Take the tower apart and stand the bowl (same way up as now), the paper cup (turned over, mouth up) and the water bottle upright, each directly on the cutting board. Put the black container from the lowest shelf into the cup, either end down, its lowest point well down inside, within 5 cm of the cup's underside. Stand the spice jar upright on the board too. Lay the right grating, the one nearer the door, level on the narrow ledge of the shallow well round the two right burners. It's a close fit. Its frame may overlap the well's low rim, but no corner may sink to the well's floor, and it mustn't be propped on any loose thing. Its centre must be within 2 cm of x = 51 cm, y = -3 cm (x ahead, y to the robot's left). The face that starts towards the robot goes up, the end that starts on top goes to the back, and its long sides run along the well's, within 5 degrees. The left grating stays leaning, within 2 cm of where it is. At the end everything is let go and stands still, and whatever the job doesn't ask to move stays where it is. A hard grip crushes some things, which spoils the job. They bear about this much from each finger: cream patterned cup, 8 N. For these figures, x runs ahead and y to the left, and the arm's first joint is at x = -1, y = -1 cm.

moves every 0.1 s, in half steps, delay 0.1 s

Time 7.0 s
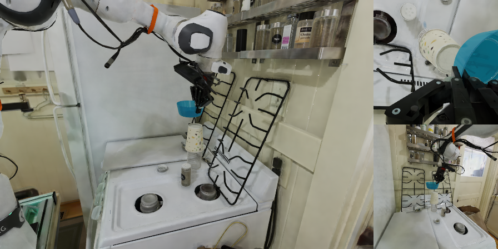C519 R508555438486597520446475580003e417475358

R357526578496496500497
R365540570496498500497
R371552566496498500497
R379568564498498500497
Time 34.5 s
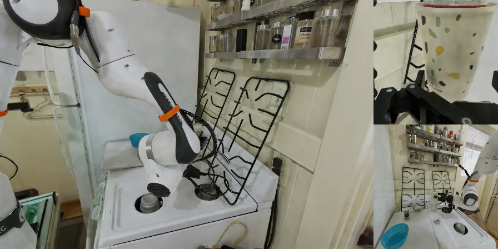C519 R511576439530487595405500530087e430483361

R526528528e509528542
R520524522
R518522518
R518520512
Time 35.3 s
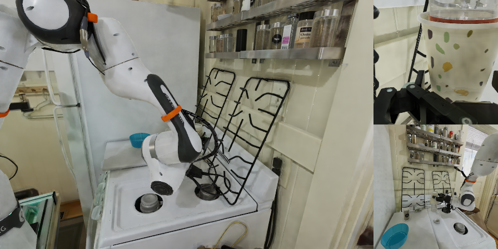C519 R514579442531487594405500531087e430486366

R504508506
hold
R502496498
R500494496
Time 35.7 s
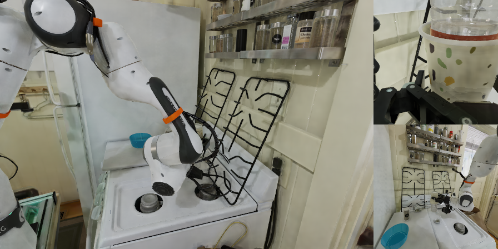C519 R514580444531488594405500531087e431487367

R498496496
R498496498
R496496498
R496496498
R496496498
R496496498
R496496498
R496496498
R496496498
R496496498
R496496498
R496496498
R496498498
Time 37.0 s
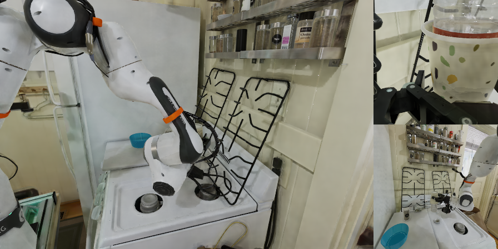C519 R515580443531488594405500532087e431487367

hold
hold
hold
hold
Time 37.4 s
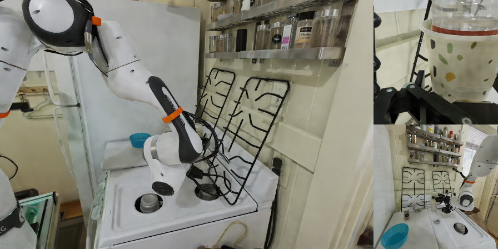C519 R514580443532488594405500532087e431487367

hold
hold
R500500500500498500488
R500500500500498500488
R500500500500498500490
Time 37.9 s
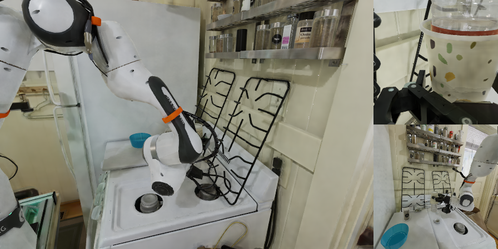C519 R514580443532488594405500532075e431487367

hold
hold
hold
hold
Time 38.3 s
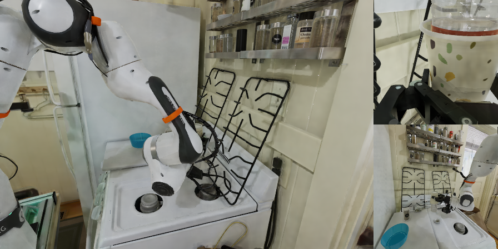C519 R514580443531488594405500531074e431487367

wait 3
R502502502
R502504502
R502510502
R502514502
R502520502e502518530
R504524500e503522536
R504530502
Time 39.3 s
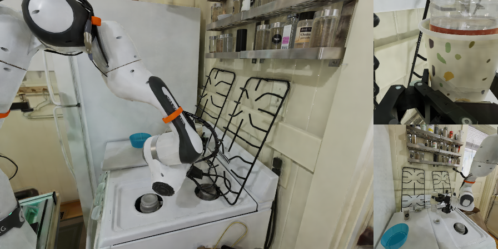C519 R514580443530487594405499531074e431487367

R504534504
R508534504
R510534504e503532546
R512534504e501534552
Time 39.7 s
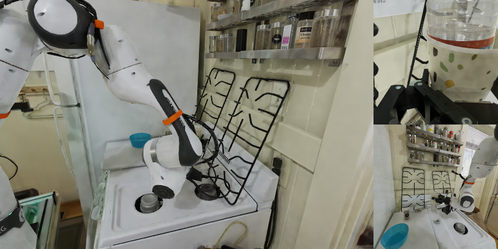C519 R513582442530487595404499530074e431489370

R510536506
R508538508
R508542506
R508544504e499536552
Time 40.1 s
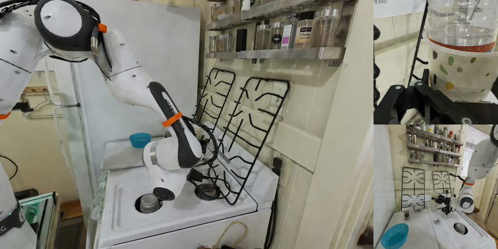C519 R513583443530486594405499530074e431490373

R506544502e495538556
R506544504
R504542504494504500500
R504542504494504500500
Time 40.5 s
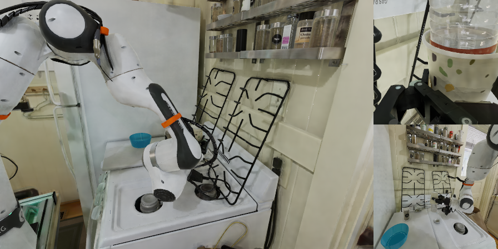C519 R514583443530485594405499530074e430492376

R504542502494502500500
R504542502494502500500
R504542502494502500500
R502540504494502500500
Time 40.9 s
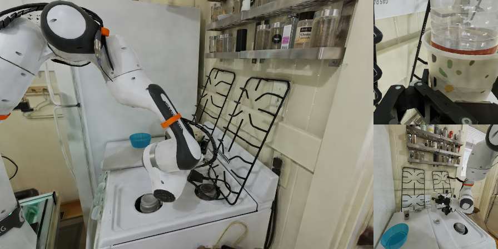C519 R514583443530484594405499530074e430492377

R502540504494502500500
R502540504492502502500
R502540502492502502500
R502538502492502502500
R502532502492502502500
R502524502492502502500
R500506502492502500500
R500488502492502500500e468486516
